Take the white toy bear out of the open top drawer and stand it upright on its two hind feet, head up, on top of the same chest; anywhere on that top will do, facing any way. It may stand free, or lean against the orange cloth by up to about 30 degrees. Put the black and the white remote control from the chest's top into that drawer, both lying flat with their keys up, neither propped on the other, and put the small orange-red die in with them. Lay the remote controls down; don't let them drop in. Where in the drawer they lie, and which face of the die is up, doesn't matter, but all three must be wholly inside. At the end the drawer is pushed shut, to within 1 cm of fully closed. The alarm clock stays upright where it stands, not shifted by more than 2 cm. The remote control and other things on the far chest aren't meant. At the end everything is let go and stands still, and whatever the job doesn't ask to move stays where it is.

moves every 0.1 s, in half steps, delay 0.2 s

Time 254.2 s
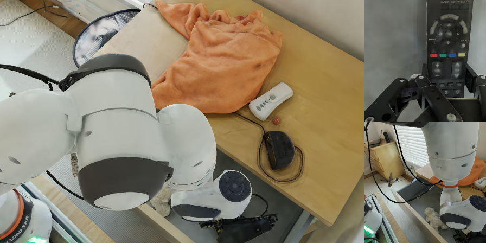C564 R531782302499600498409498459050e483617302

R513530504
R513524504
R512522504
R510520504
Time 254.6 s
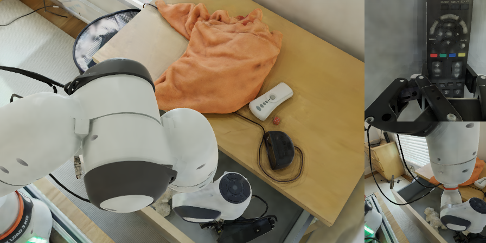C564 R532784302499600498409498459050e484619302

R510522504
R508520503
R506516501
R504510501
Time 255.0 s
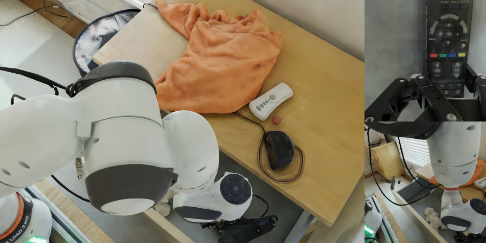C564 R533786303499600500409499459050e484621301

R502504502
hold
R499496504
R498496502
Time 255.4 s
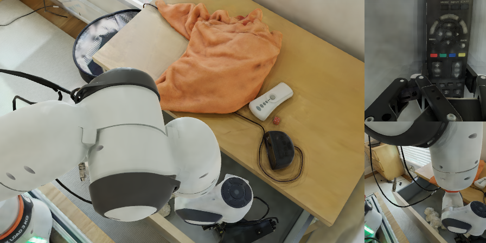C564 R533787303500600500409500458050e485622300

R498496500
R498496500
R498496500
R498496500
R498496500
R498496500
R498496500498500500539
R498496500498500500539
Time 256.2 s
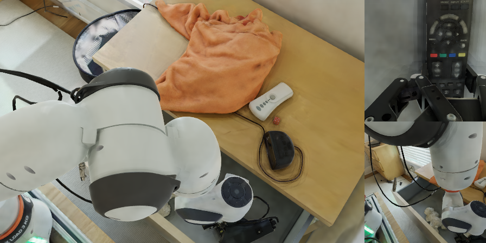C564 R533787303500600501409500459050e485622301

R498496498498500500539
R497496495498500500530
R497496493498500500522
R497498493500500500513
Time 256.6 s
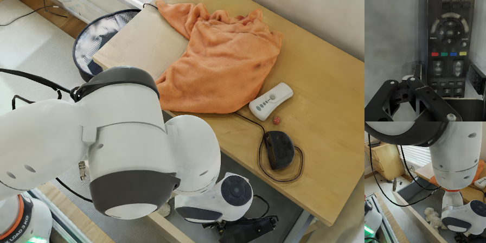C564 R534787304500600500409500458075e485622301

R495498495
R496498499
R496500499
hold
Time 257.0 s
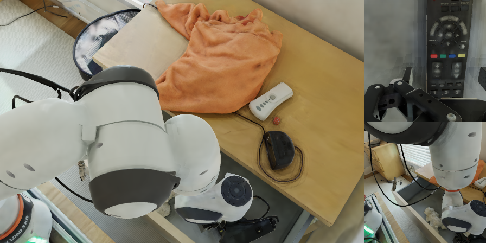C564 R533786303500600500409500458088e485622301

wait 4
R497474506
R494446509
R460426534495494495500
R428414559491488492500
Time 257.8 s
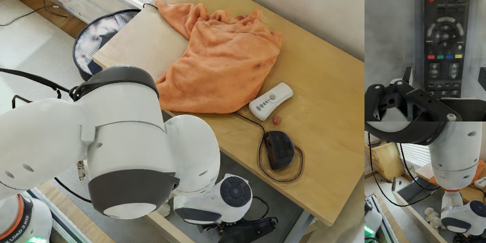C564 R533785302500600500409500459088e483619302

R394414580486482488500
R376418587480480485500
R369422584477480482500
R369424580475478480500
